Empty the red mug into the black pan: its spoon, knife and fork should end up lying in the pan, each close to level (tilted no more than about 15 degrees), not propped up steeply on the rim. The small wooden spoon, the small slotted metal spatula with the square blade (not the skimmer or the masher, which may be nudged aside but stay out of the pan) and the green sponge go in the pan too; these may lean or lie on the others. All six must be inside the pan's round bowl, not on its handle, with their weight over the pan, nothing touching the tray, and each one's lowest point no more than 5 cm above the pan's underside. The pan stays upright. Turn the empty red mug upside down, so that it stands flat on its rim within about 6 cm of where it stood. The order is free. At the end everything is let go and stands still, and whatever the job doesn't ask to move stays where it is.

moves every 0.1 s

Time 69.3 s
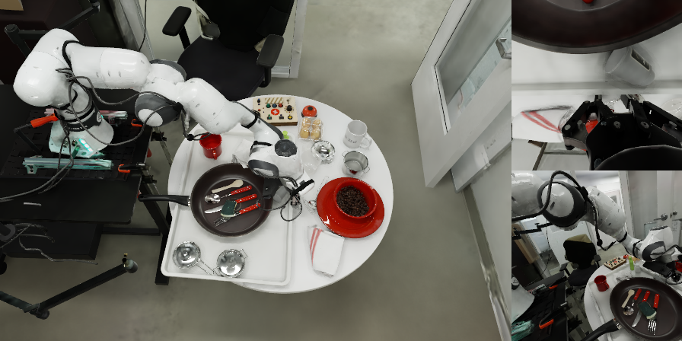C559 R542820410520598493513504599050e432695436

R498504501
R497504501
R497504501
R497504501
R496504501
R494504501
R494503501500500501460
R494503502500500501460
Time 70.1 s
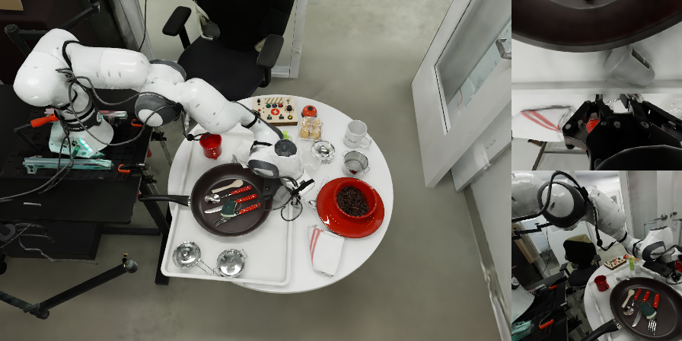C559 R543820410521598493513504599042e432695436

R493503501500500501460
R491502500499500502463
R490503499499500503472
R488500498499500503482
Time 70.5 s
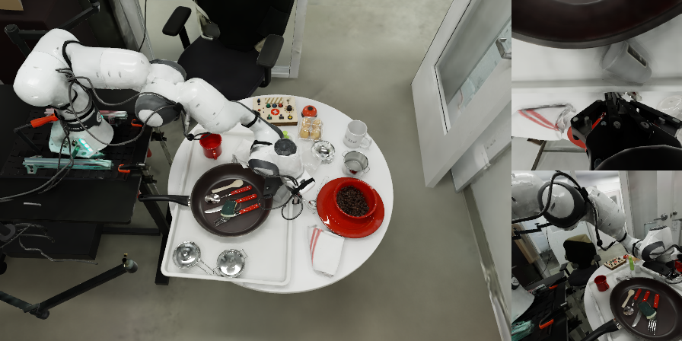C559 R543820411522597494513503599005e432695436

R488500497499500503491
R488500497499500503500
R489500497499500503500
R489500497499500503500
R488500497499500503500
R488500497499500503500
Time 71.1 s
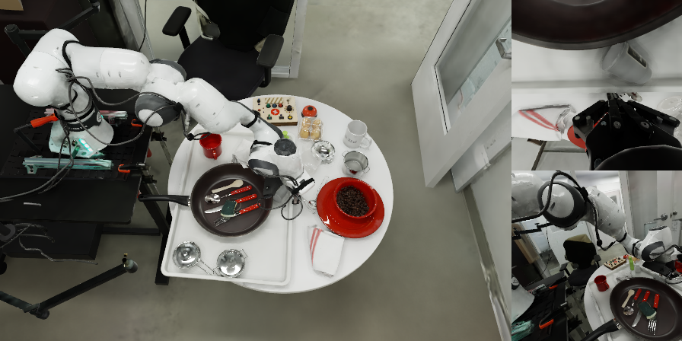C559 R543820411522597494513503599000e433695436

R489500498499500503500
R491500499
R493500500
R494500500
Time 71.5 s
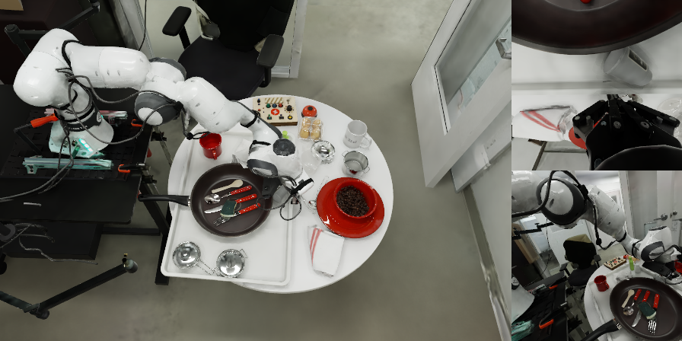C559 R542820410522597493513504599000e433694436

R494500500
R495500500
R495500500
R495500500
R495500500
R495500500
R495500500
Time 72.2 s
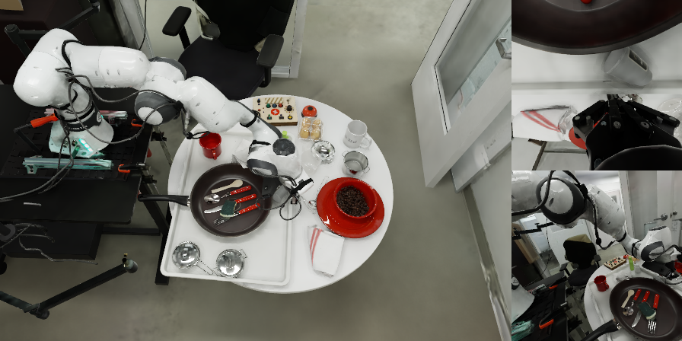C559 R541820410521597493513504599000e433693436

R496500500
R496500500
R497500500
R497500500
R497500500
R497500500
R497500500
R497500501
R497500501
R497500501
R498500501
R498500501
R498500501
R500500497500498500500
R503499493500496498500
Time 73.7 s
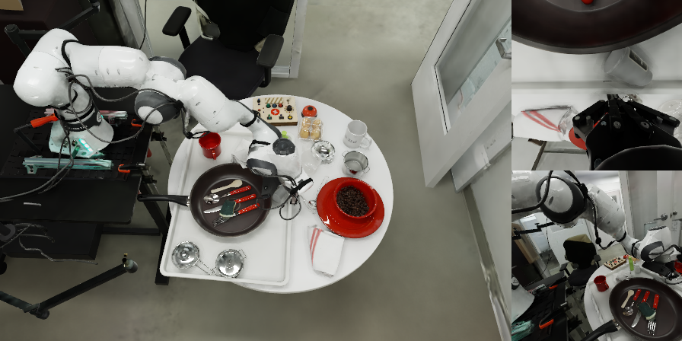C559 R541820410521598493512505599000e433693436

R505499490500495497500
R508498486500494495500
R511497485501493493500
R515497487501493491500
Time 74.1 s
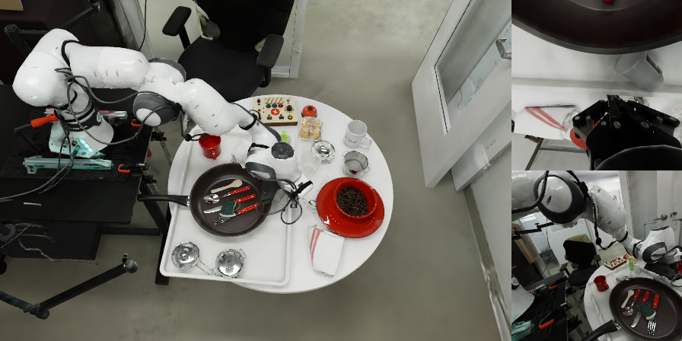C559 R540820406522597493506506600000e432693434

R517497489502493490500
R519497490501493490500
R521497490501492489500
R523497489501492488500
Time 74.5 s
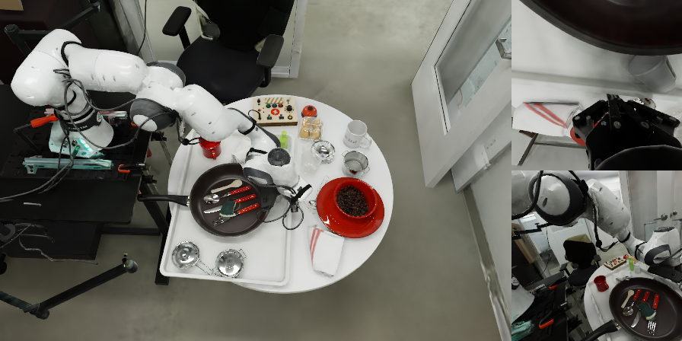C559 R541820403526596495498506600000e431693430

R524496488502493487500
R525496486502493487500
R525496484501493487500
R525496482501494487500
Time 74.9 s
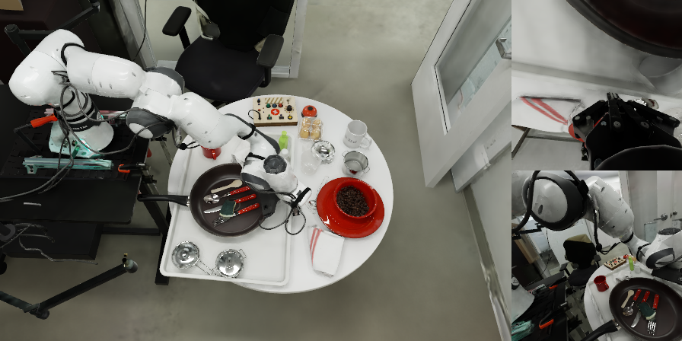C559 R542820400531595499489504599000e430694425

R525496482501495487500
R525496482501495487500
R523496484500498489500
R522496487500500490500
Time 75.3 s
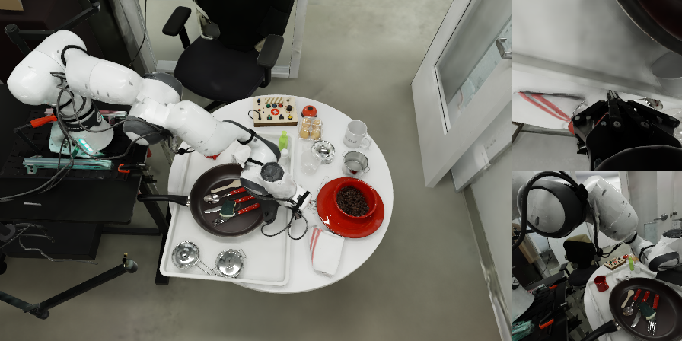C559 R544820398535594503484503599000e429697422

R520485489499500491540
R518474491499499492540
R513464490499498492540
R507456490499498493540
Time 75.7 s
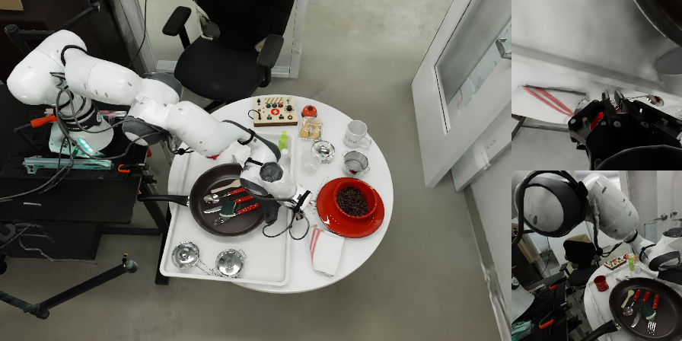C559 R545817397538593502481505598025e428695421

R503457491500498494531
R501461493500499495522
R503470495500500495514
R506478497500500495505
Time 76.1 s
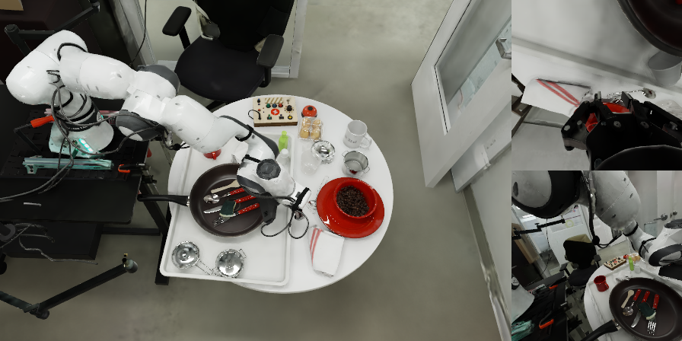C559 R543810395538593503480506598052e428685418

R509484498500500495500
R511487497500501494500
R513487496500501494500
R514487495500501494500
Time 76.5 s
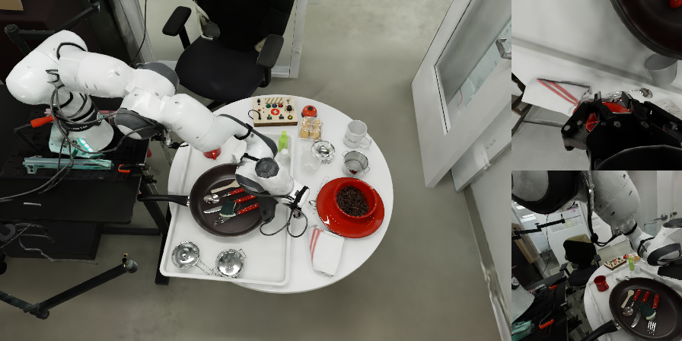C559 R542808396539592503479506598052e428683418

R512488495500501495500
R509492495500501497500
R506496497
R504499499
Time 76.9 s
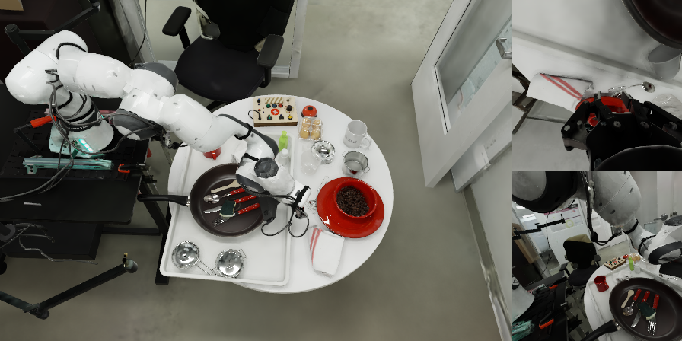C559 R544806394542591503480506598052e428683417

R503501500
R503501500
R502502499
R502502499
R501502500
R501503500
R501503500
R501503500
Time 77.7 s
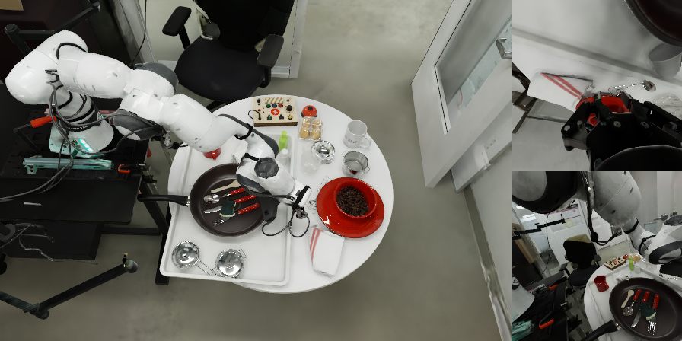C559 R545805394542591502481506598052e428683417

R501502500
hold
hold
hold
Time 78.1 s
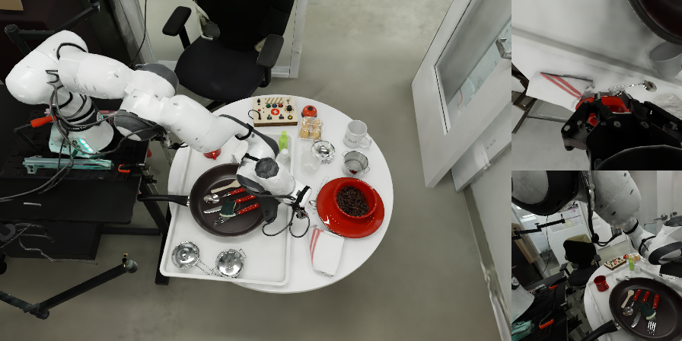C559 R545806394542591502480506598052e428684417

hold
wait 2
R496505506500506506500
R493510512500511511500
R493514520499518516500
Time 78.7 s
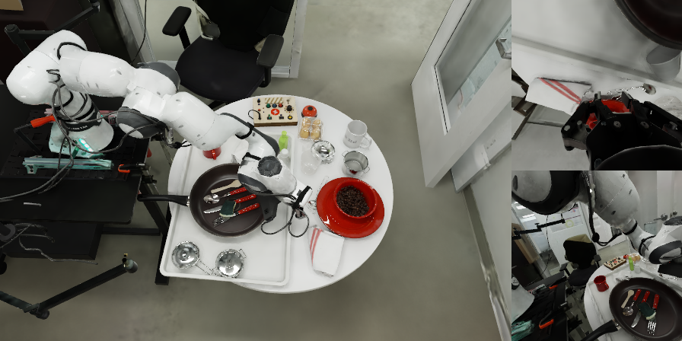C559 R543808396536593500484506599052e429684421

R494514526499523519500
R496513523499523517500
R497512518499522515500
R497517508500516509500
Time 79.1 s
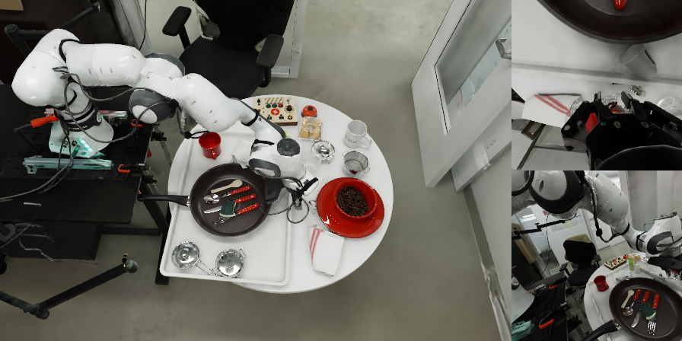C559 R541811404517598493502507600052e433687432

R496521500501511505500
R495524496501508501500
R494524494502506500500
R496518495502505499500
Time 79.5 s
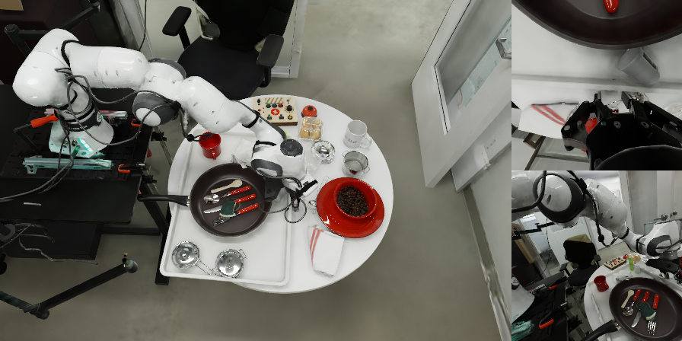C559 R539817405513599491506508600052e432693434

R499513496502505499500
R501508496502505499500
R502507496502504499500
R501507496502504499500
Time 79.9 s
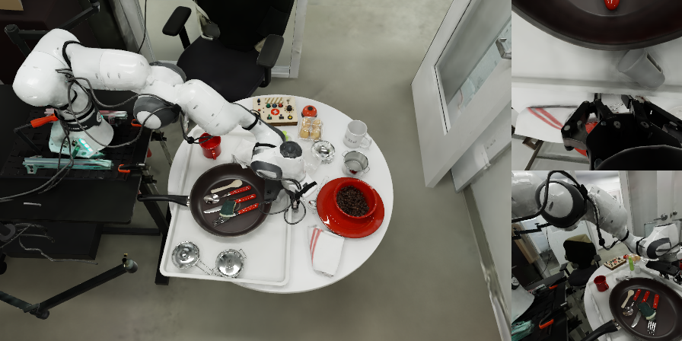C559 R540820405513599491506508599052e432696434

R499508496502504499500
R498507496502504499500
R498506496502504500500
R497506496502504500500
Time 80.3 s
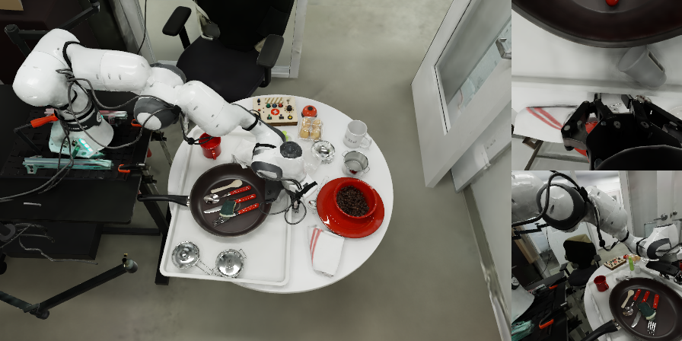C559 R540820405514599491506508599052e432697434

R497506496502505500500
R496506496502505500500
R496506496502504500500
R496505496502503500500
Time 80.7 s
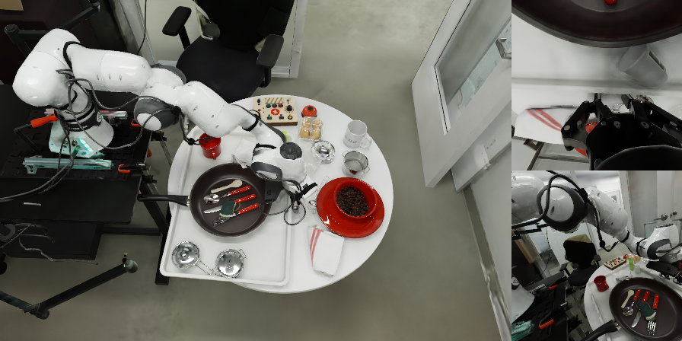C559 R540820405514599492508507599052e432698434

R496504496
R496504497
R497504498
R497504499
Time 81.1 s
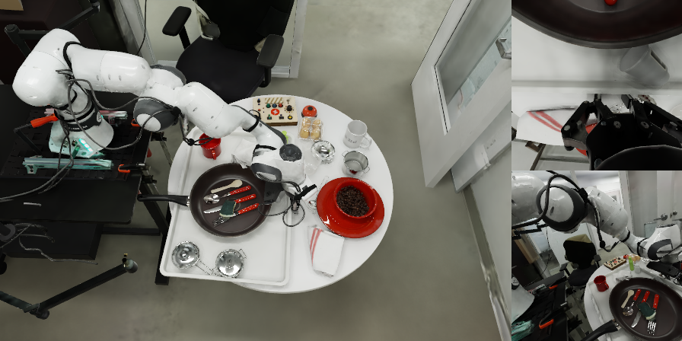C559 R540820404514599492510506599052e432698433

R497504500
R497504500
R497504500
R497504500
R497504500
R497504500
R497504500
R497504500
R500504497500499499500
R503504494499499497500
R505504491499498495500
R508504490499497493500
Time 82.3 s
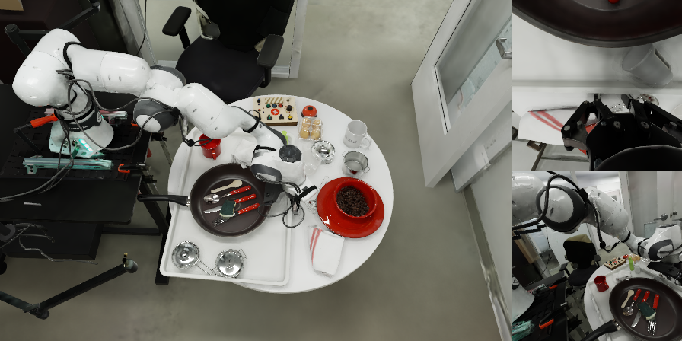C559 R541820403515598492510506599053e431699433

R510504490499496492500
R511503491499495492500
R511504492500495491500
R512504493500495491500
